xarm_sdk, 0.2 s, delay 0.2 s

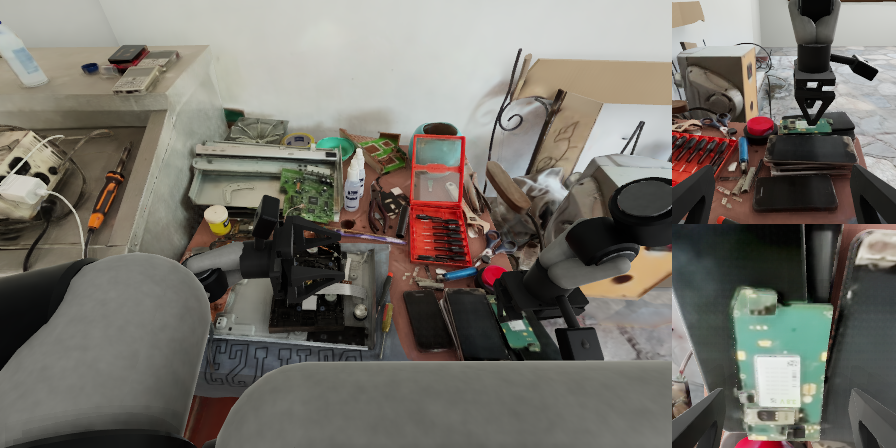R 306 -266 74, 0 -6 -100, -4 100 -6, 62. L 341 55 196, 6 -100 0, -100 -6 -1, 70. Base. Camera 61 60 556, 69 -1 -72, -1 -100 1
right.set_servo_cartesian([306.4, -266.5, 74.1, -176.5, -0.2, -177.7])
right.set_gripper_position(586)
left.set_servo_cartesian([341.1, 55.3, 196.4, -104.0, -89.5, -162.6])
left.set_gripper_position(665)
base.move(0.0, 0.0, 0.0)

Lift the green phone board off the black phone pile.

right.set_servo_cartesian([306.7, -267.6, 53.3, -176.1, -0.1, -177.5])
right.set_gripper_position(583)
left.set_gripper_position(684)
